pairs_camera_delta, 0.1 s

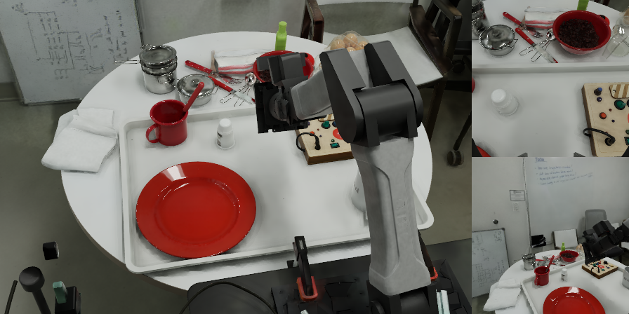R 88 -65 1160, -12 -9 99, 99 -12 11, 51. Camera 947, 0 -69 -73

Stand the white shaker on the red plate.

position x=-32 y=-1 z=+17 rotation rx=-0.9 ry=-3.3 rz=-4.3 grip=+5
